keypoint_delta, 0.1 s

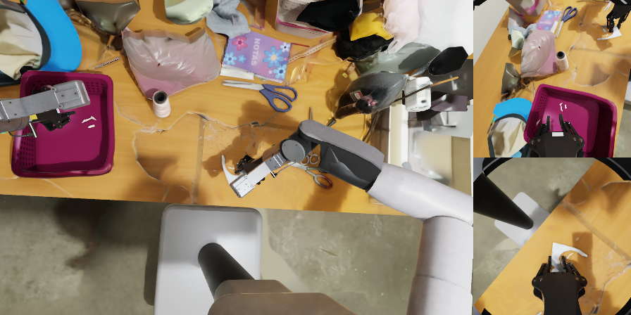R 207 848 56, -30 93 -22, -58 0 81, 26. L -240 714 198, 29 88 37, 33 28 -90, 24. Camera 862, 22 97 13, 98 -22 0

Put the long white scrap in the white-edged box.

R501499499495500507504500494 L500500500499499504502501496
